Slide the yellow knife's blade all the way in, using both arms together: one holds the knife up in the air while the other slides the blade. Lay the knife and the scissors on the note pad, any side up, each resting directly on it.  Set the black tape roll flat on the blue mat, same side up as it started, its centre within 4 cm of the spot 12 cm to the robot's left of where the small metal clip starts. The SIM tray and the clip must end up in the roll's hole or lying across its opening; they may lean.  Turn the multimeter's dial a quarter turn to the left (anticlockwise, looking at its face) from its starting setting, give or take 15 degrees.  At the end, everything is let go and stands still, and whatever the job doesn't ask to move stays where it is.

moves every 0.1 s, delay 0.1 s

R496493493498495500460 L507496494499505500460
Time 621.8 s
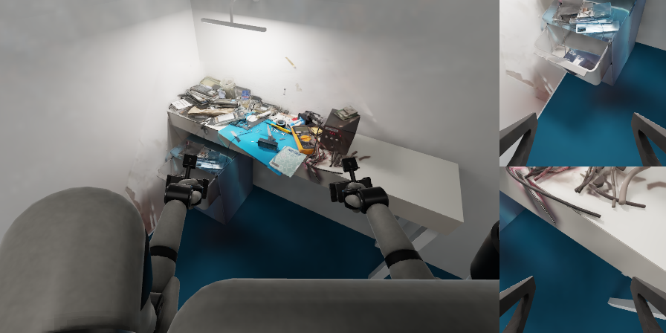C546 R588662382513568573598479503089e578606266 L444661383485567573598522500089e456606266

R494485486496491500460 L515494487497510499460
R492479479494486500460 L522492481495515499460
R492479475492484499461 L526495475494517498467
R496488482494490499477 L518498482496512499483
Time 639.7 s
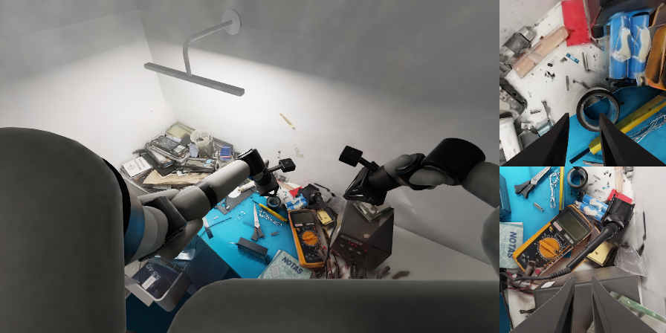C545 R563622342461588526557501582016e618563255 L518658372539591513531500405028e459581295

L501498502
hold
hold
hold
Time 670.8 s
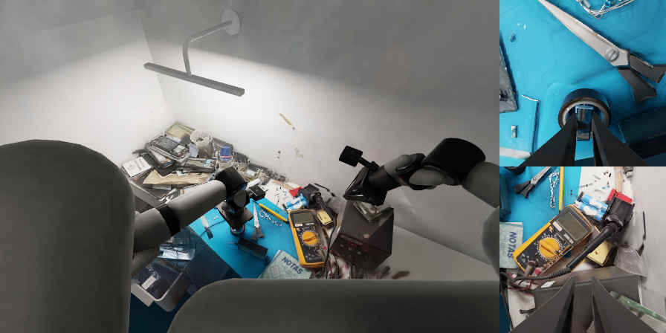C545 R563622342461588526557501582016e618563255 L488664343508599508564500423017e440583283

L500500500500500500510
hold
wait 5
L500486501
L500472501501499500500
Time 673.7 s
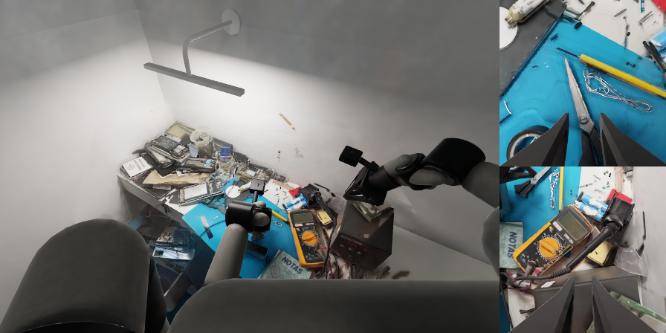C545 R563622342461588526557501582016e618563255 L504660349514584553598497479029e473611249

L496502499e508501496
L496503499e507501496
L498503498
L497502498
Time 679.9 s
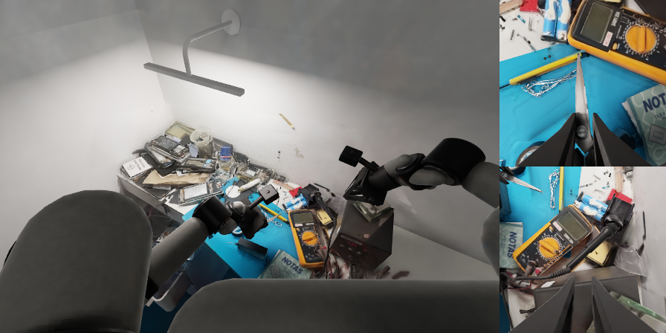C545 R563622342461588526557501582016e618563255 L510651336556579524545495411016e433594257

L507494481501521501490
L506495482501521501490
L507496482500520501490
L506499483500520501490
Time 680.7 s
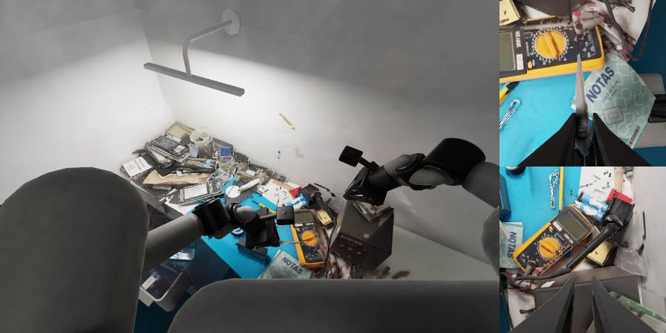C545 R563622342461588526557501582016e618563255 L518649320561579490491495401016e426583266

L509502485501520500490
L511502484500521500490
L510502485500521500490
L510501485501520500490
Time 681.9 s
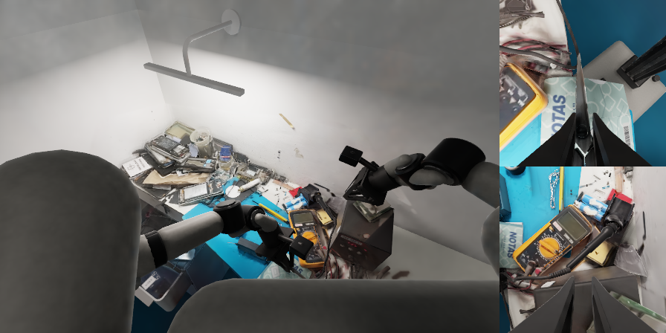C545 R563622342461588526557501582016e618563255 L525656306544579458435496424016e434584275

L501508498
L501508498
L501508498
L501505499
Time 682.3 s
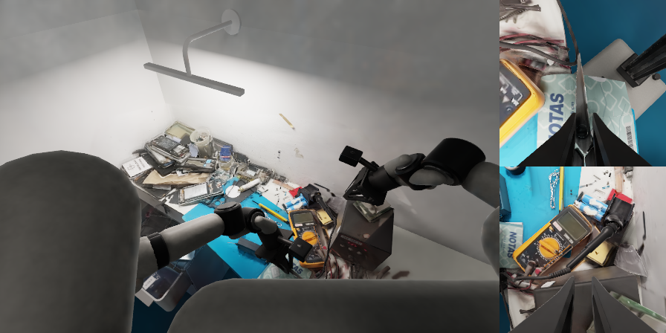C545 R563622342461588526557501582016e618563255 L525659305544579457435495424016e435585275

L502502500
hold
hold
hold
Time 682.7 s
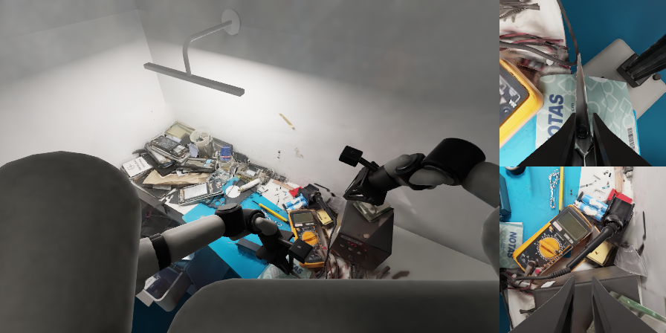C545 R563622342461588526557501582016e618563255 L525660305544579457435495424016e436586275

hold
L500505498
L500510498500501500490
L501511496
L502509497
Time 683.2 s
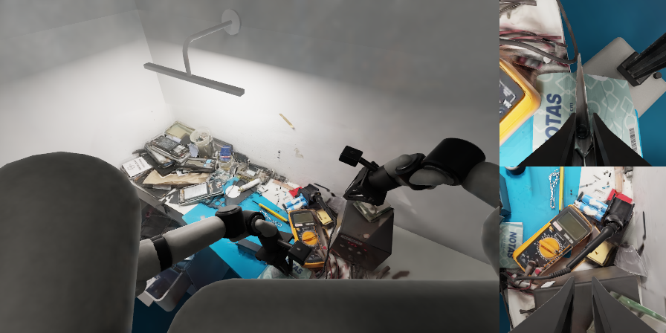C545 R563622342461588526557501582016e618563255 L525662305543579457434495425016e437586275

L502506499
L501507500
L500505500
L500505500
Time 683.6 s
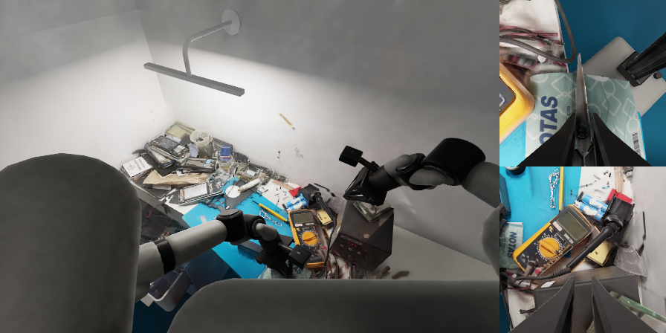C545 R563622342461588526557501582016e618563255 L525665304543579457434495425016e438588274

L500506501
L500505501
L501501502
L500499503
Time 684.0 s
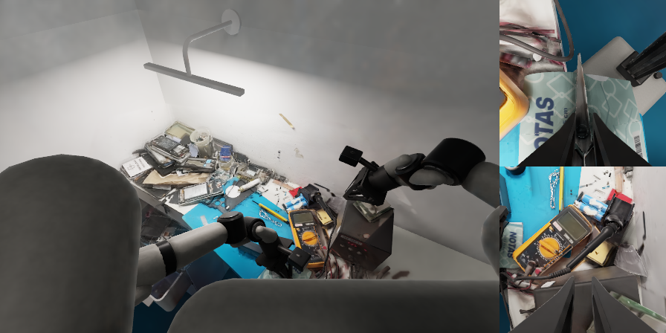C545 R563622342461588526557501582016e618563255 L525667303543579456433495426016e439588274

L500500502
L499500502
L499500502
hold
hold
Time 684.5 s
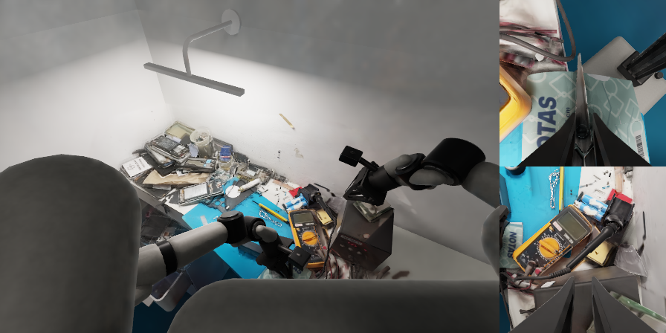C545 R563622342461588526557501582016e618563255 L526667304543579457434495425016e439588274

hold
R500500500500500500512 L500500500500500500516
R500500500500500500512 L500500500500500500516
R500500500500500500507 L500500500500500500514
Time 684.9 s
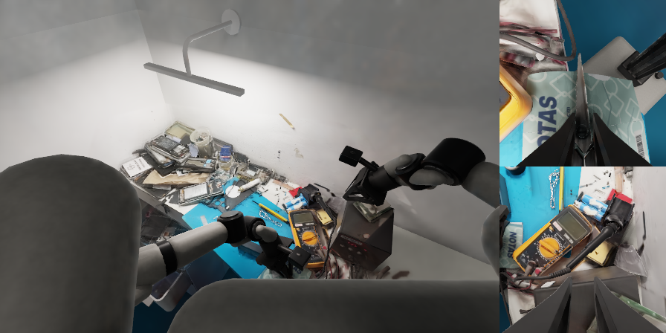C545 R563622342461588526557501582023e618563255 L525667304543579457434495425022e439588274

hold
hold
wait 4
L495487505
L490474511
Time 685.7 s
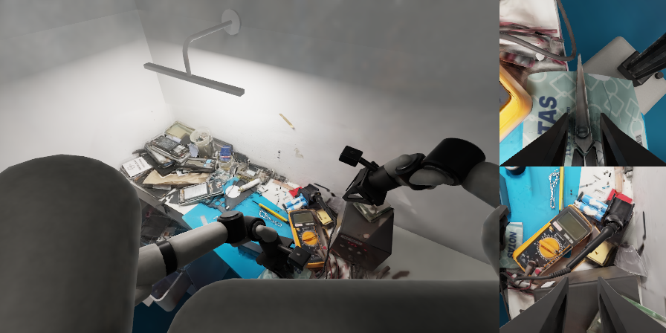C545 R563622342461588526557501582027e618563255 L526667304543579457434496425030e438588274

L484467516499497499500
L480467521499493499500
Re502490502 L483479513498494500500
Re503488503 L486488509497490498500
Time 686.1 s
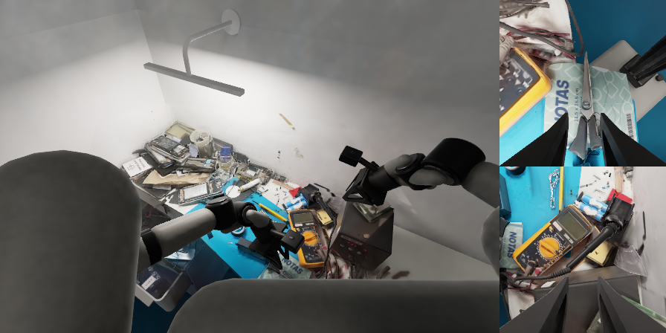C545 R563622342461588526557502582027e618563256 L521655310548578459437497422030e432583274

R502499501 L487491510496485496500
R488504505500501499500 L485492513496482495500
R473511507 L484496509494482496500
R475505508 L492497503496489497500
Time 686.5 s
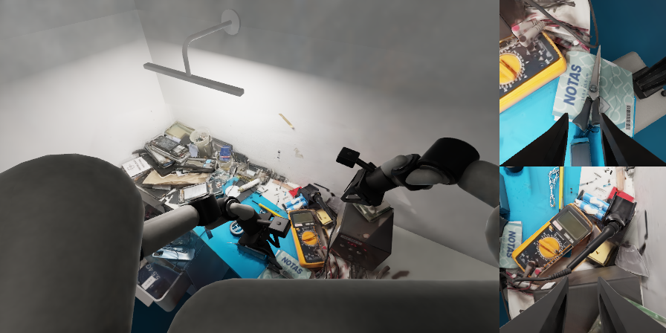C545 R560624342462589525557502582027e617563258 L515651316559573467453498412030e427580271

R477501512502501499500 L493497503497491497500
R475506512501502497500e484510524 L493494506496489496500
R467509508e483511523 L491495508497488496500
R469509509500501500500 L489496507497488497500
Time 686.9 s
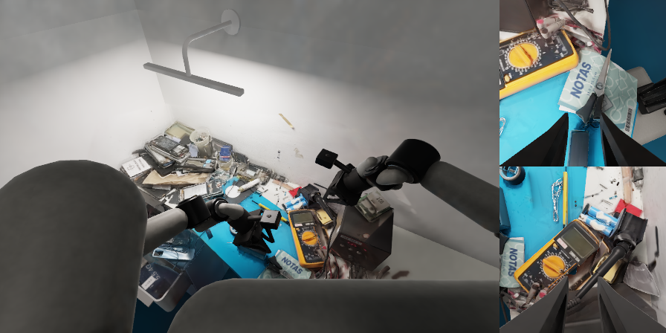C545 R550628345463590525558502581027e611570265 L512649319568569474467497406030e424579268

R470509513500501498500 L490495505496487496500
R469511508 L491495506496488497500
R471514508 L490496507496488497500
R474520509501501499500 L491495507496487496500
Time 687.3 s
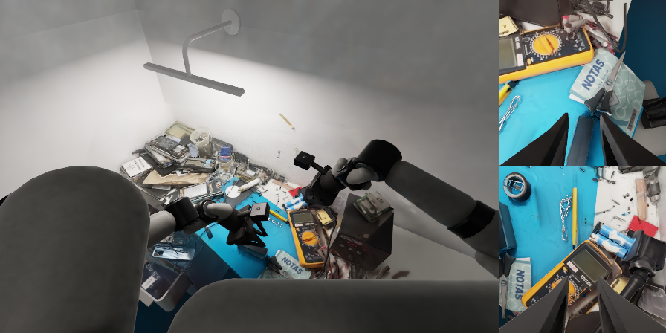C545 R538632349464590524559502581027e603577272 L508647322575564484483495402030e421578264

R476522506 L491496506496489496500
R477523504e482508511 L490496505496489496500
R479527505e483508510 L491495507496487496500
R481526504 L491496506497488497500
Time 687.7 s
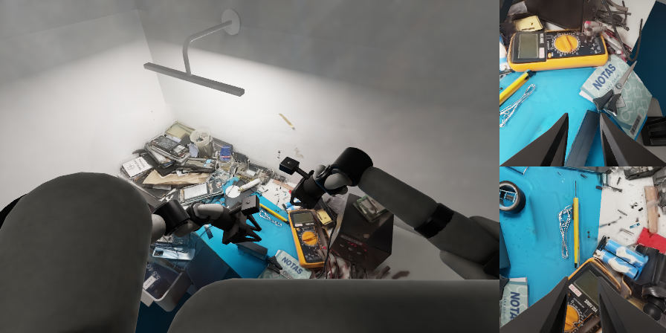C545 R530641351466591524561501579027e595582276 L505645326580559494499492400030e418577261

R483526504 L490496506496488496500
R485531503 L489495508495486495500
R490526501 L491496506496489497500
R493524497 L491496506496489497500
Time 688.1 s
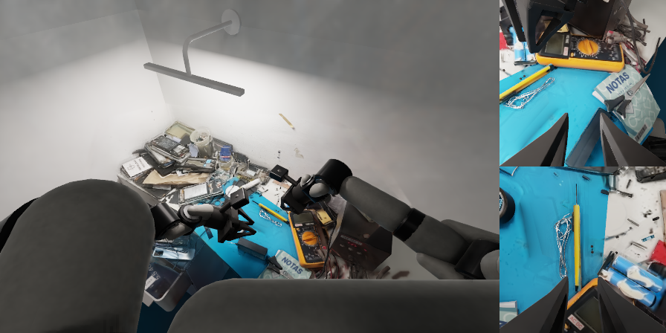C545 R525652354466591525561501579027e589585278 L501643330584555507516488402030e416575258

R497525499 L489494509496485495500
R499518498 L485494512495482494500
R498509495 L486494509495483494500
R497501497 L488494509495483494500
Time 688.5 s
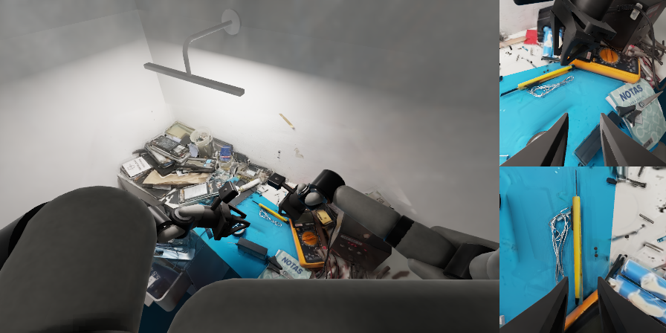C545 R525659354466591525561501579027e586588278 L496641335584550523536481409030e414574256

R498501498 L489494509496485495500
R498501498 L493495505497490496500
R498500498 L495495504498492496500
R499500499 L495495505498492496500
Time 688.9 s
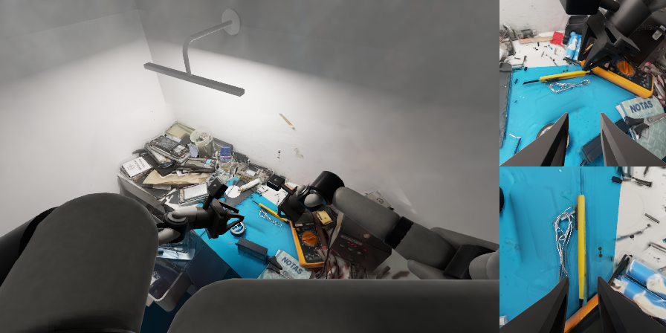C545 R524660353466591525561501579027e586588278 L491639338581546536551475418030e413573253

L495496505498492497500
L496496504498493497500
L498496502498496498500
L497496502498496498500
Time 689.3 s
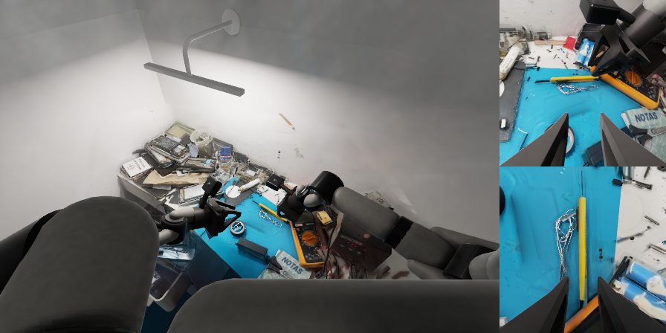C545 R523660353466591525560501580027e586588278 L489638340578544544558472424030e413572252

L496496504499494497500
L496497504499494497500
L500498500499497498500
L502498499
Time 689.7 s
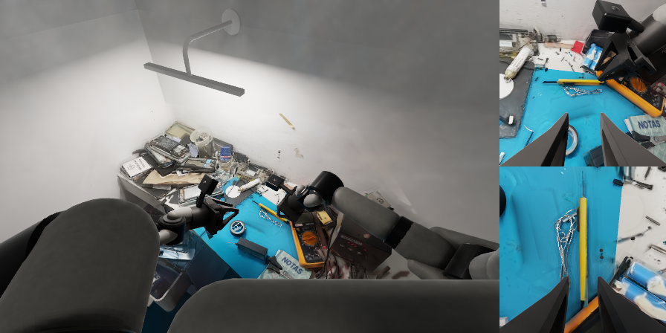C545 R523660353466591525560501580027e586588278 L487638342576543548563469428030e412572252

L502497500
L501498500
L501498500
L501498500
L501498500
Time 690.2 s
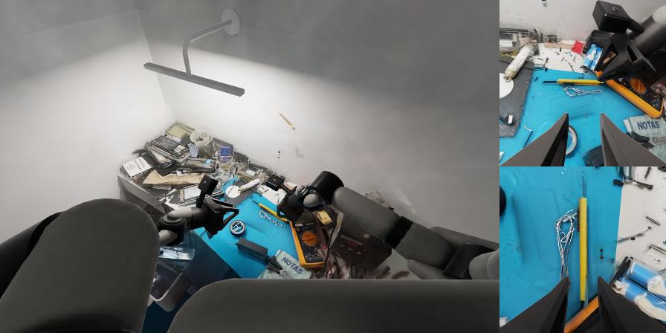C545 R523660353466591525560501580027e586588278 L487637342576543549563469429030e412572252

hold
hold
hold
R499506501500499499496 L500500500500500500471
R499511503 L500500500500500500471
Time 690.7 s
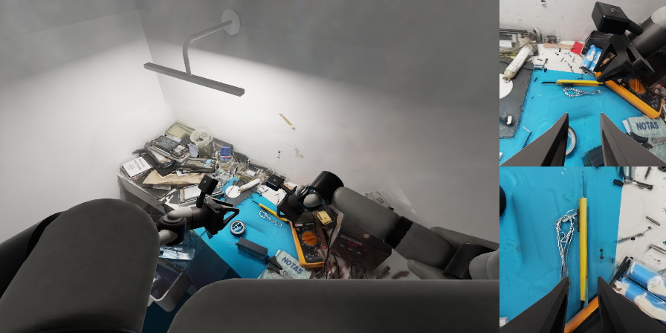C545 R523660353466590525560501580027e586588278 L488637342576542549563469429023e412572252

R500514502 L500500500500500500484
R499511501
R497507499
R498507499
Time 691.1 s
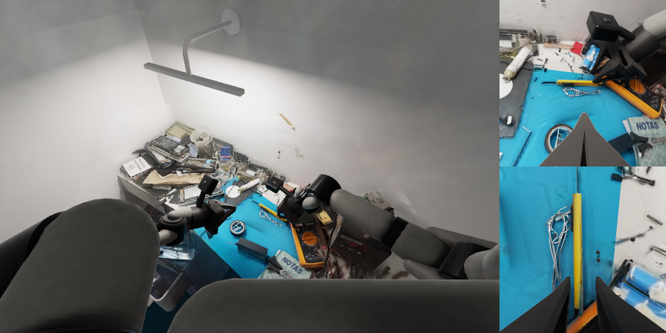C545 R524663354467591526560499580023e584588279 L488637342576542549563469429000e412572252

R498508499
R499509498
R498509497
R499510497
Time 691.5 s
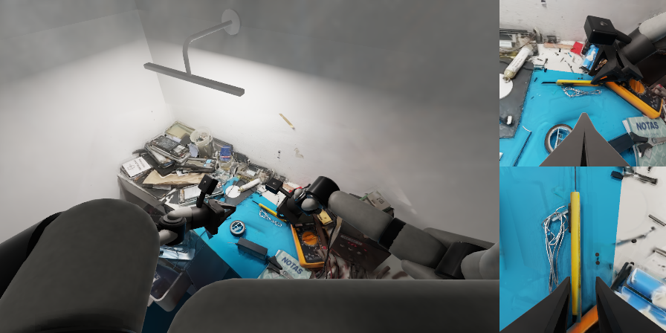C545 R524665355466590526560499580023e584589279 L488637342576542549563469429000e412572252

R500510496
R501508495
R501507495
R501507495
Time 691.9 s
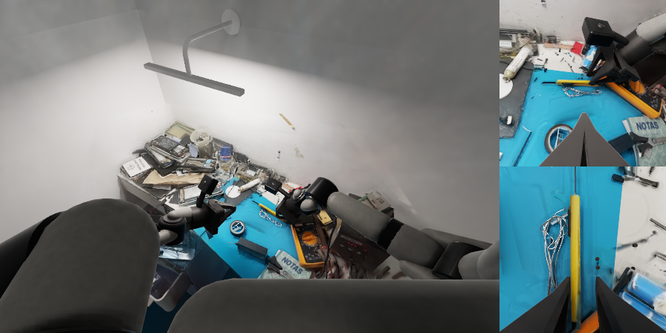C545 R523666356466590527560499580023e583589279 L488637342576542549563469429000e412572252

R502507495
R502507495
R501506495
R501505495
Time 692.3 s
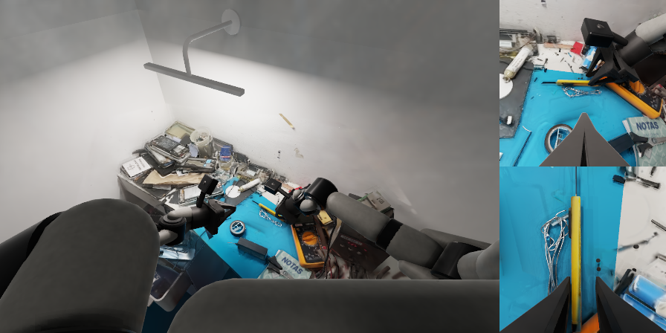C545 R522666356466590527559499580023e583589279 L488637342576542549563469429000e412572252

R501504496
R501504496
R501504496498499500476
R501504496498499500476
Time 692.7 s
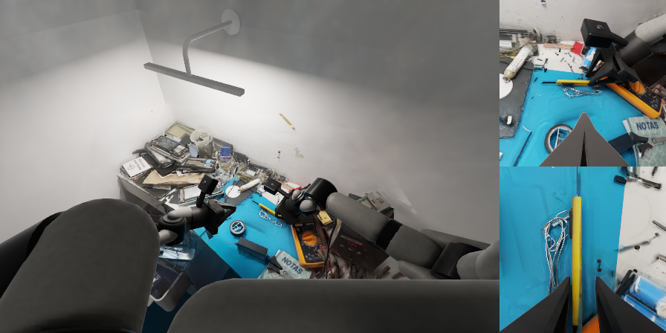C545 R522667355465590527559499581017e582589279 L488637342576542549563469429000e412572252

R501503497499500500489
R502502498499500500493
R502502497499500500493
R502502498500500500493
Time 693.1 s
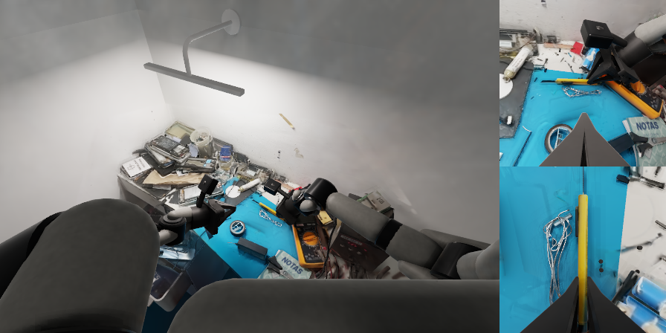C545 R522667355465590526559500581007e582589279 L488637342576542549563469429000e412572252

R502502498
R502502498
R502502498
R502502498
R502502498
R502502498
R502502498
R502502498
R500494499
R499487500
R498473501499500500493
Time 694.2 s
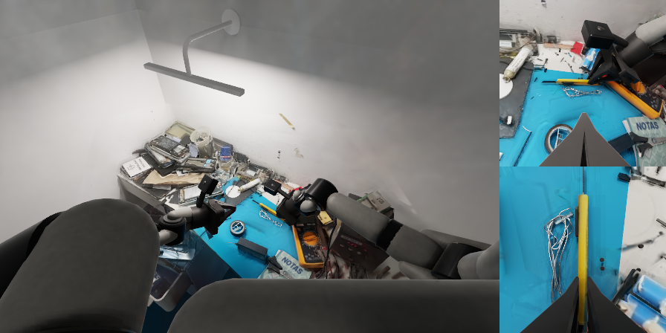C545 R522667354465590525559500581007e583589279 L488637342576542549563469429000e412572252

R496460505499499501493
R496466509
R496475508498498504493
R495481501492497507493
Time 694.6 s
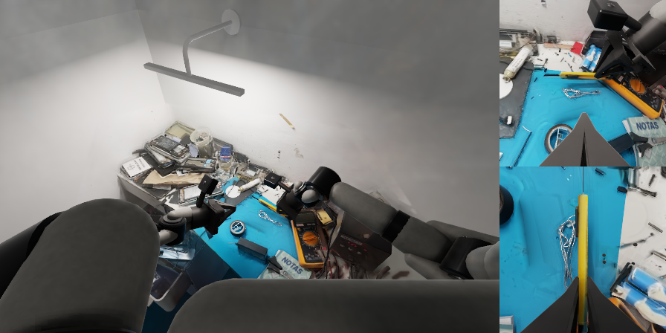C545 R521658353464591521558505581007e585586280 L488637342576542549563469429000e412572252

R495482499489496508493 L507501505
R497479505491497507493 L515503510
R496480505491497507493 L520504513
R494482502490496508493 L521506512
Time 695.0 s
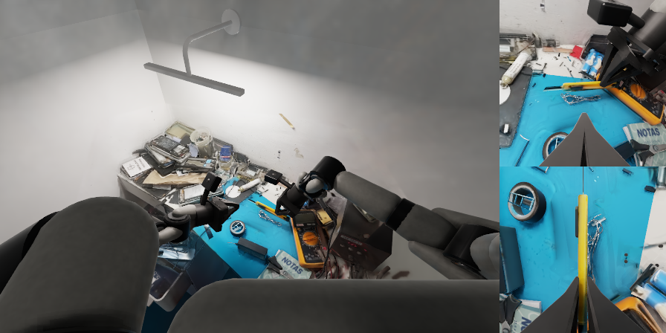C545 R519654349454589503552524582007e586582284 L491637344577541549563468429000e414575253

R494482502490496508493 L519506512
R491480503491496508493 L517505510
R491483505496497505493 L511503506
R491484503495497506493 L505503502
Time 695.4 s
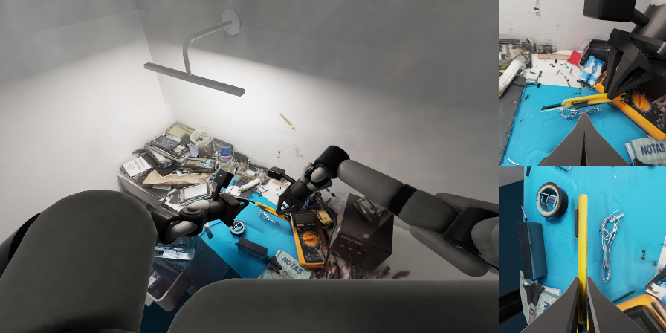C545 R519651348447584487547542578007e586577288 L498638348577541549563468429000e419581255

R490485499492496507493 L500504500
R493487502495497505493 L500505498
R492485505497497505493 L500505498
R491485503495497506493 L500505498
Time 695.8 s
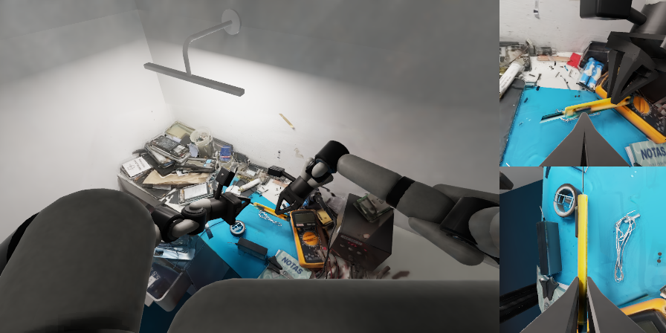C545 R518649346443578476541553574007e584575291 L498638349577541549563468429000e420582256

R492486503494497506493 L500505498
R493487504498498504493 L501503499
R493488504498498504493
R493488502496497504493
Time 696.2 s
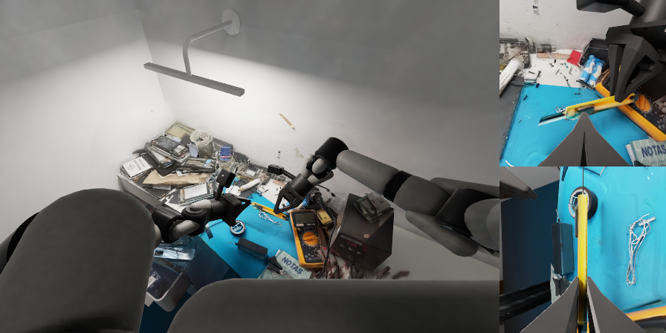C545 R517647345439572468536562570007e583573293 L498639349577542549563468429000e420582256

R494489504498498503493
R494490506502498502493
R496492506503499501493
R497492506
